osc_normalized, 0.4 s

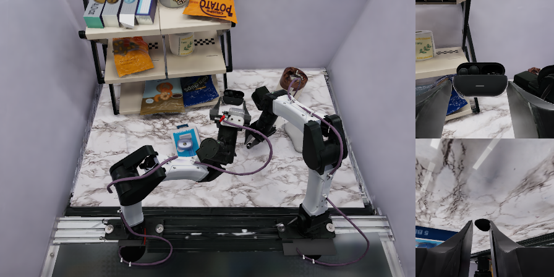R 318 -132 55, -6 11 -99, -79 -61 -2, 21. L 328 -35 312, 91 -16 39, -18 -98 -1, 69. Camera -184 54 959, 50 -1 -86, -1 -100 1

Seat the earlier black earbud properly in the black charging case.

[0.004, -0.205, -0.011, -0.321, -0.325, 0.041, 0.70, 0.000, 0.000, 0.000, 0.000, 0.000, 0.000, 0.46]
